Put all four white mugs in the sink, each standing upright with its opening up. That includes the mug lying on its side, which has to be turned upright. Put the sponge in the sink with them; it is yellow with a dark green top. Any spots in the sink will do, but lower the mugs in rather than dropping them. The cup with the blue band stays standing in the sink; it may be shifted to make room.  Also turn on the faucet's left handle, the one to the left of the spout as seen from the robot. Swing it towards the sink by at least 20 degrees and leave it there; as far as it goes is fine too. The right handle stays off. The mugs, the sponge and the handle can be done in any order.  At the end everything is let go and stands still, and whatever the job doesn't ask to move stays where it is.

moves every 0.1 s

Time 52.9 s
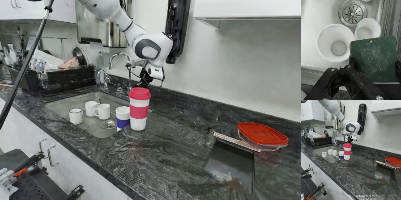C521 R481574456464591521541495591059e425463368

R409515499493501502490
R409518497494503501490
R412525495496504500490
R414530494497505500490
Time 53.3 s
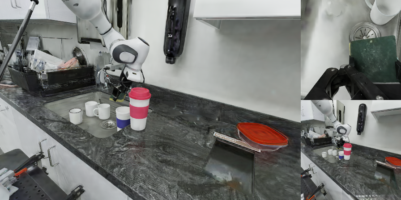C521 R454582459463591517540499592058e416459368

R419540491498506500490
R425547489498507500490
R432555488498507500490
R437559489498507500490
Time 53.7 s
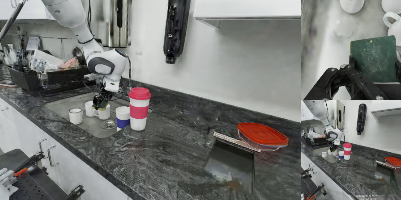C521 R430597457464591519544499590058e409459370

R451563492498505500490
R463567495499504500490
R482564499
R496560502
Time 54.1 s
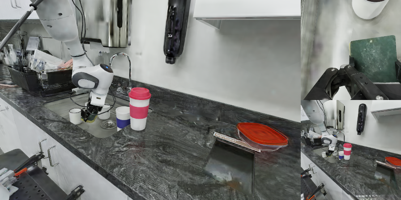C521 R417616454465592519548500588058e407466377

R504547506
R507536511
R507523514
R505515515
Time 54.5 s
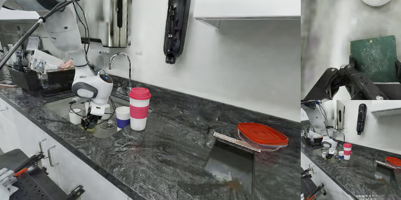C521 R418627452465592518548501588058e409472383

R504508514
R503504513
R502502512
R502501511
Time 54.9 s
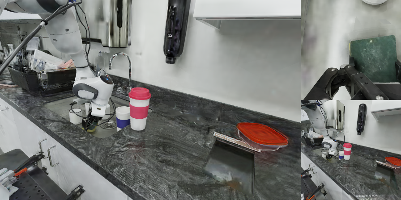C521 R418628453465592518548501588058e409474383

R502501511
R502502509
R502502506
R501502503
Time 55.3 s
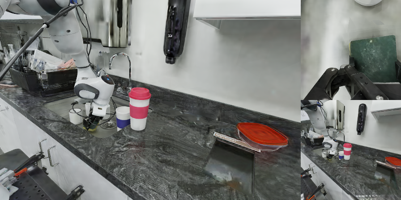C521 R419628456465592520549500587058e410475384

hold
R498499500
R498498499
R498498499
R498498498
R498498498
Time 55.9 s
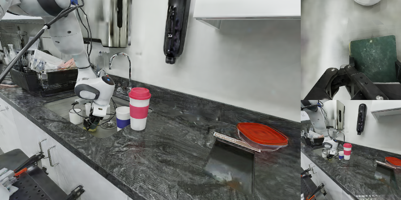C521 R419629456465591520548500587058e410475384

R499498499
R499498499
R500498499
R500498499
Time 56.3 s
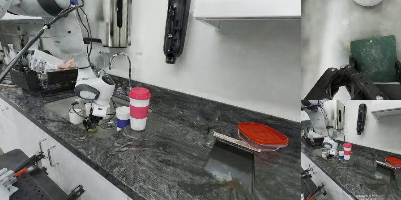C521 R419629456464591519548500588058e410475384

R500498499500500500529
R500498499500500500529
R501498499500500500529
R501498499500500500522
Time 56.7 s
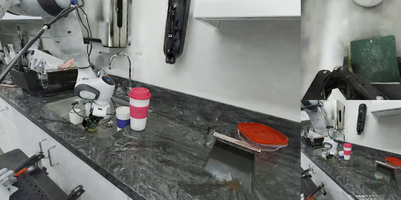C521 R419629456464591519548500588079e410475384

R503487497500500500512
R505476495
R508455494499500498500
R509439493498500496500
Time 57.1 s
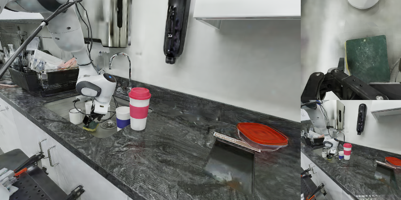C521 R421623457464591521548499588087e409472382

R505426506496503490483
R498419520495505485483
R490420535496507479485
R486425544498508475500
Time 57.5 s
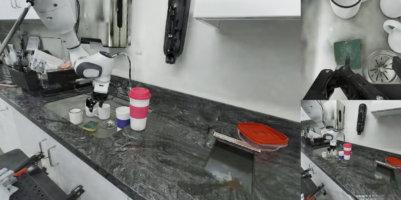C521 R423599465478596519549495587070e402461373

R488433553504509471500
R493439563509509467500
R498448570517508467500
R500453575522506468500
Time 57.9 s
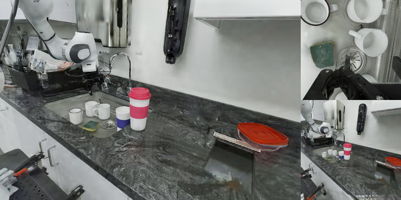C521 R421579481508596527550473582070e389458369

R502461579528502472500
R504466583532499475500
R506475584533495481500
R507480584533491486500
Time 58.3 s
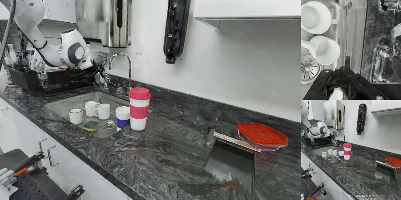C521 R423568502527580554540440569070e381463373

R508494576527490492500
R509506569521490497500
R509516558513492499500
R507521551509494499500
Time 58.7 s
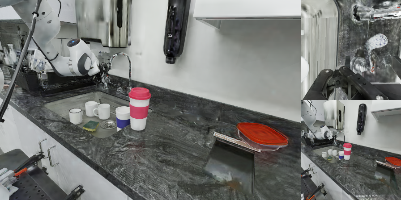C521 R429569517526569568533427560070e387472383

R501522547506495499500
R495523545505495499500
R493523542505496499500
R494522539504496499500
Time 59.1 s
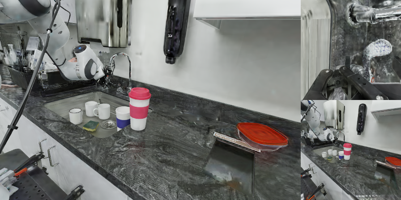C521 R432575526525567570533426559070e392481389

R493516531504497499500
R492511524503497499500
R490506518503497499500
R489503514502497500500
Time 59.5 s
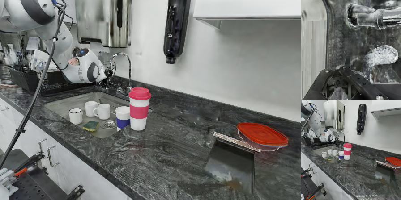C521 R433578530526566571531425558070e393486392

R489502512502497500500
R489502511502498500500
R491503509
R494504506
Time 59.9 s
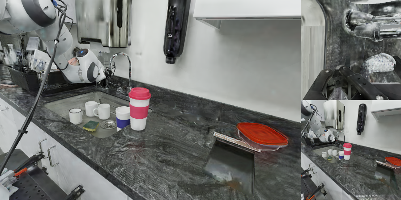C521 R431578532525565572530425558070e393487393

R496503504
R498501502
hold
R500497499
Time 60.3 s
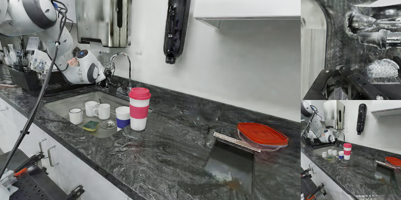C521 R430579533524565572530424558070e393489393

R500497499
R501498498
R501498498
R501499498
